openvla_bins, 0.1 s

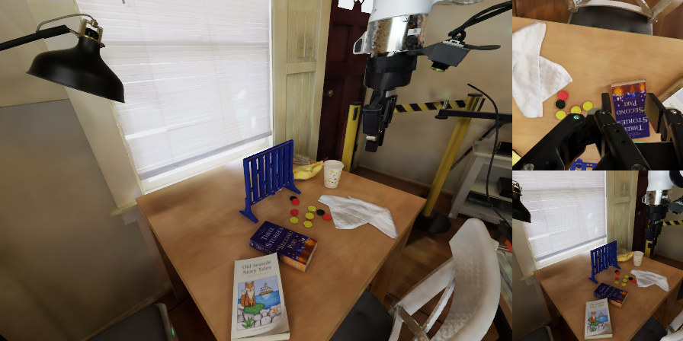R 252 -58 443, 9 89 45, -67 39 -63, 39. Camera 537, -5 -88 -46

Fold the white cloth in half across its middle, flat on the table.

129 131 150 130 145 137 116
